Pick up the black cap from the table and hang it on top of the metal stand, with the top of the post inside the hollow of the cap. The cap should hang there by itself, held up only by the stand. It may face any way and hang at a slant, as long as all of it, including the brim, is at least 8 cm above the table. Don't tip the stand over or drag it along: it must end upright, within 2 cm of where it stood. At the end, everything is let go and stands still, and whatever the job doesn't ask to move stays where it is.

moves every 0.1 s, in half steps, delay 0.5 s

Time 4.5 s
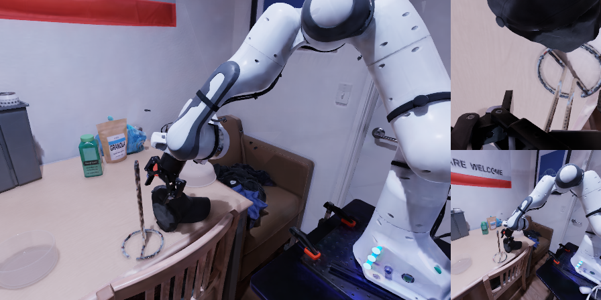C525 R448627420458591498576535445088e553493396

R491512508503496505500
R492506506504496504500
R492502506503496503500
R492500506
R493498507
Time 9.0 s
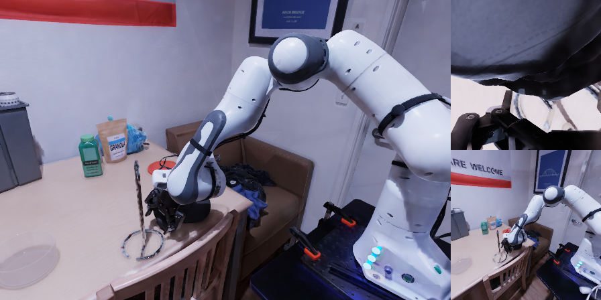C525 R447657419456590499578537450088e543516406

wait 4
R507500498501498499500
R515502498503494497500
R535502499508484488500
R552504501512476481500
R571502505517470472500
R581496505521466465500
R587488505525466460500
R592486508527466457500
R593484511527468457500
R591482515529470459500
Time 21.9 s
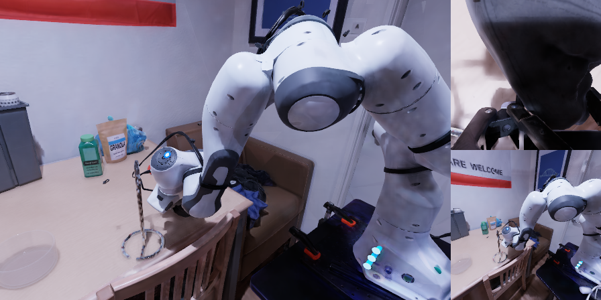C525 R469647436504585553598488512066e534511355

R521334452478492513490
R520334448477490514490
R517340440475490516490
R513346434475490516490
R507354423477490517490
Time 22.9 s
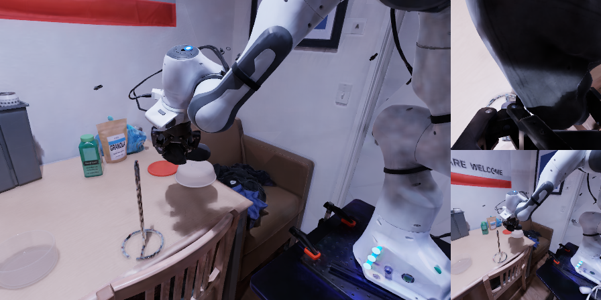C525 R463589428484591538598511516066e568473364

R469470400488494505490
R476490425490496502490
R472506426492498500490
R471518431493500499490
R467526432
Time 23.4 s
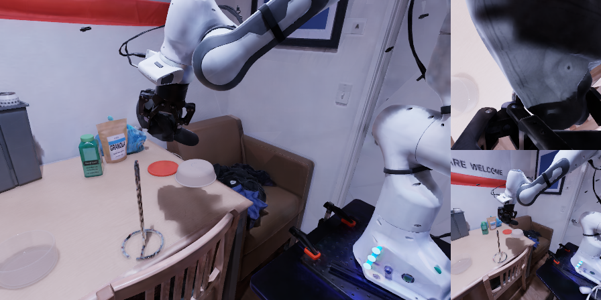C525 R457565412470591527595526520066e584466368

R465530437496500499490
R475526456
R477526466
R480526471
R482526473
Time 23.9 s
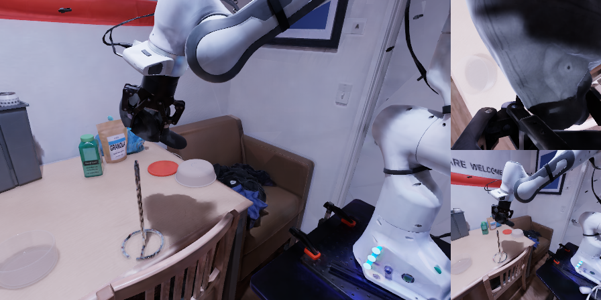C525 R451561398465591521593531521066e584466367

R483526471
R484524473
R483524474
R486520480
R486522480
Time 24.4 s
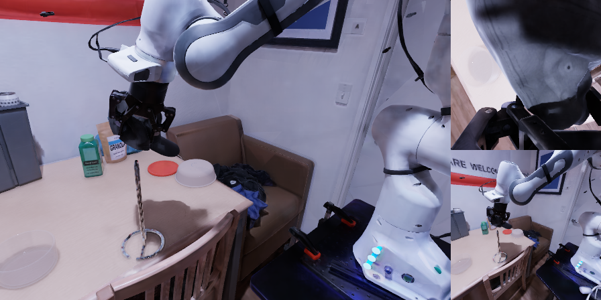C525 R447564391465592520593530521066e580467364

R486522480
R488520481
R489518482
R492516485
R494516486
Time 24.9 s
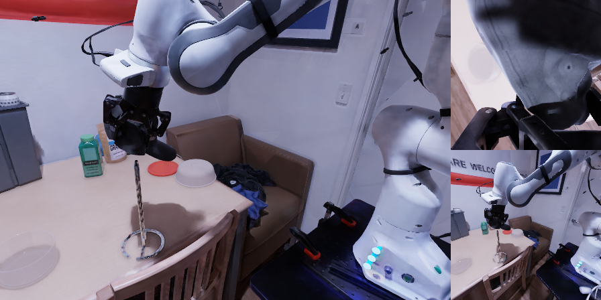C525 R445566388466592520593530521066e578468363

R495514488
R494514489
R495514490
R497510495
R499506499
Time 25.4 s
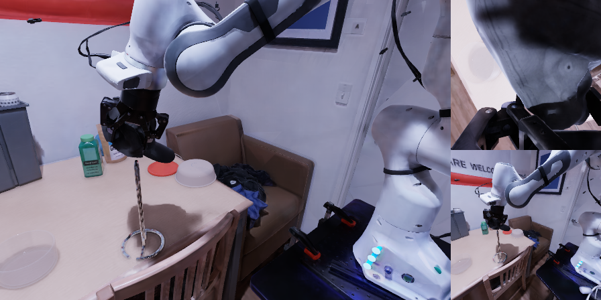C525 R444567387466592520593530521066e577468362

hold
R502498504
R502496504
R503498503
hold
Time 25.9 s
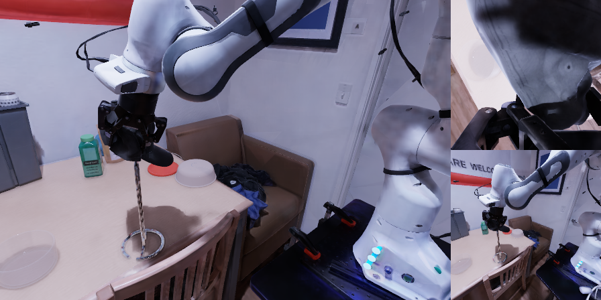C525 R443569385466592520593530521066e576469362

hold
hold
hold
hold
hold
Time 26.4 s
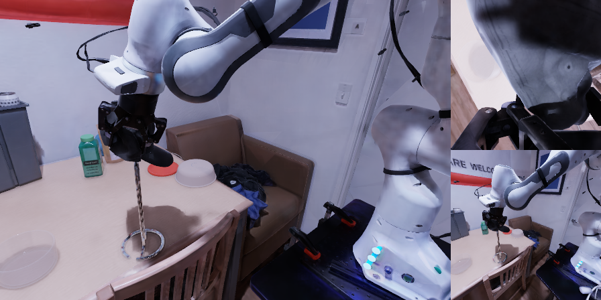C525 R443569386466592520593530521066e575469362

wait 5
R503514500
R503530500
R503560500500502503490
R500586500502504504490
R499588501503504505490
R497596503504504504490
R495600503503504503490
R495588503
R495592503
R495590503
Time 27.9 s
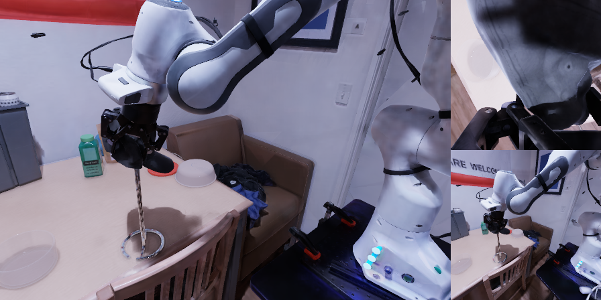C525 R444575385464591520593532520066e574470361

R493580505
R493574505
R493564505
R493556502
R494550500
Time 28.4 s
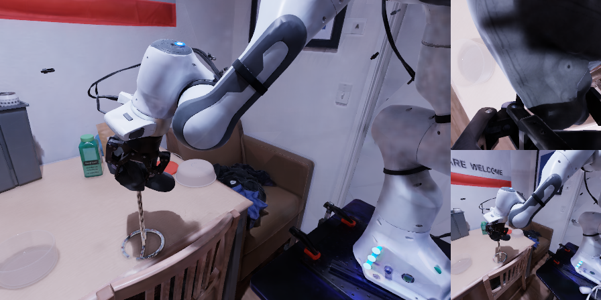C525 R444590385463590522592533520066e567474358

R494544500
R494540500
R496532502
R495530503
R495530503
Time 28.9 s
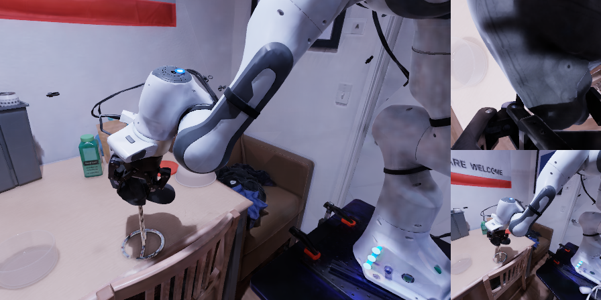C525 R444601386463590522592533520066e561478356

R494528500
R494528500
R494526500
R494526500
R493522502
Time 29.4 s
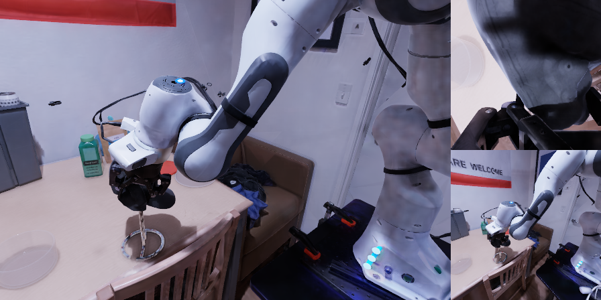C525 R444604386463590522592533520066e558480356

R493520502
R493518502
R493518502
R493518502
R493516502
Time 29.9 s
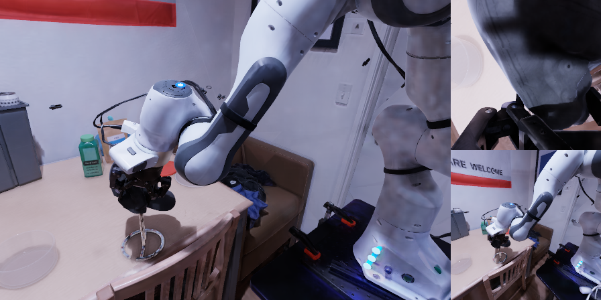C525 R444606385463590522592533520066e557480356

R493510502
R493504502
R496502499
hold
hold
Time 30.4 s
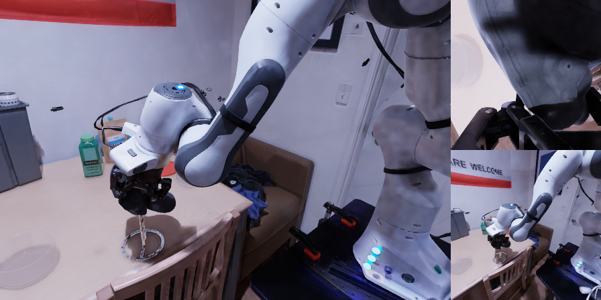C525 R444608385463590522592533519066e557481356

R501500499501500499522
R501500499501500499522
R501500499501500499522
R503500500501500499515
R503500500501500499506
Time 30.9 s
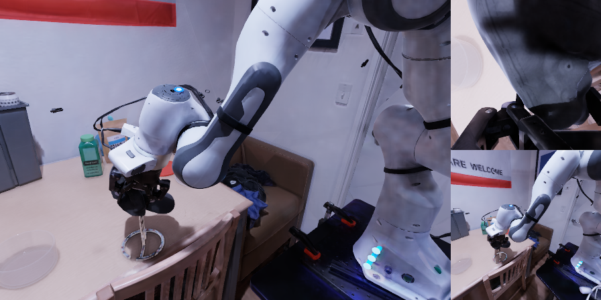C525 R443609386463590522592533519066e555482357

R504500501
R504500501
R504500501
R506500503
R504500504
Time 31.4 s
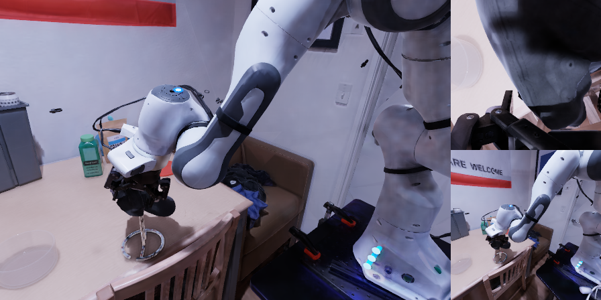C525 R443609386463590522592533519088e555482357

R504500504
R504500504
R507492498
R508486494
R518466483
R525448472
R537424455
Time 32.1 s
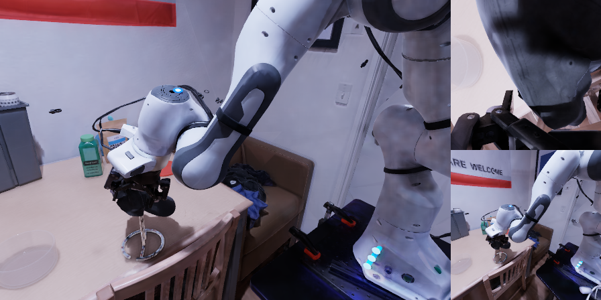C525 R443609386463590522592533519087e555482356

R552408442
R560408433
R564412429
R558432442
R549450455
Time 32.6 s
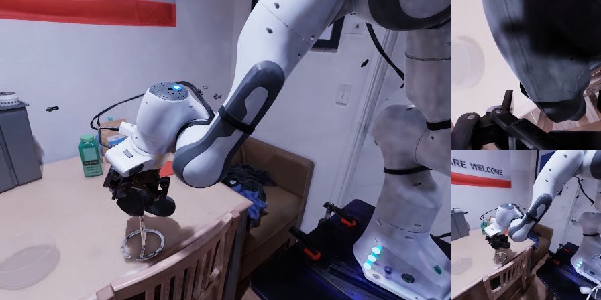C525 R443606384463590524593533519087e558480355

R537470474
R529482486
R521490492
R518492495
R515492495
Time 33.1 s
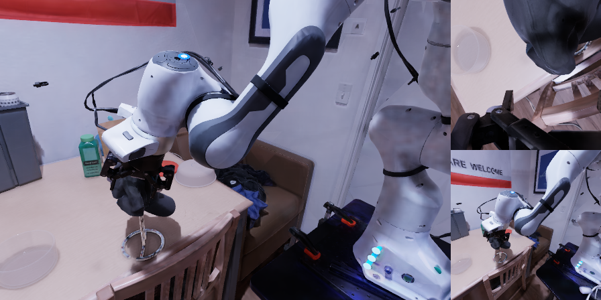C525 R449591373463590524593533519087e569473354

R514490494
R514490494
R512490495
R510492495
R507496498
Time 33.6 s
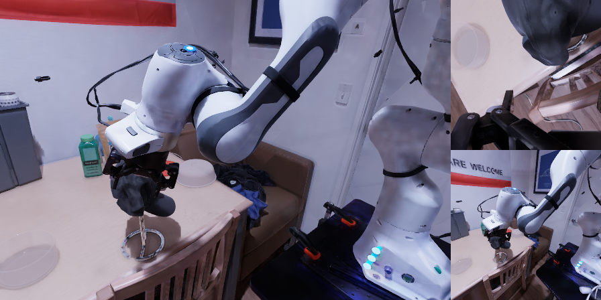C525 R451589371464590524593532519087e573471355

hold
hold
R497502500
R494502500
R494502500
R494502500
